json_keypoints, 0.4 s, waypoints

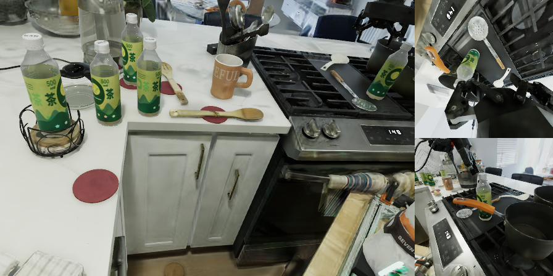R 359 -483 218, -4 -40 -92, 98 17 -11, 88. Camera 210 625 461, 44 -64 -63, -74 -66 15
{"arm": {"points": [363.8, -435.9, 328.3, 306.3, -492.6, 224.3, 412.4, -474.0, 212.0]}}

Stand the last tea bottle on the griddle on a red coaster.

{"arm": {"points": [354.2, -402.2, 289.3, 274.9, -463.0, 203.5, 379.9, -487.9, 192.6]}}
